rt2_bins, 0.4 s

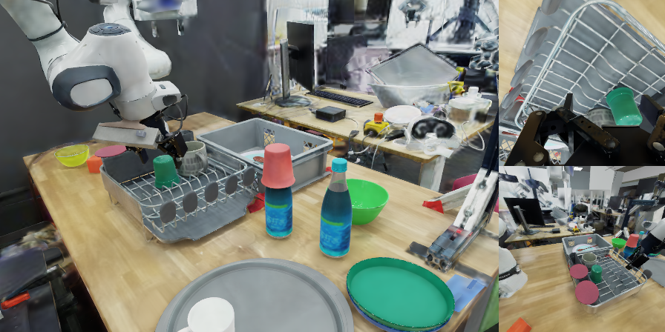R 486 231 179, 22 26 -94, -62 78 7, 88. Camera 236 -520 515, 51 75 -42, 81 -58 -6

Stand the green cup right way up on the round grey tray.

0 135 164 128 135 114 140 0
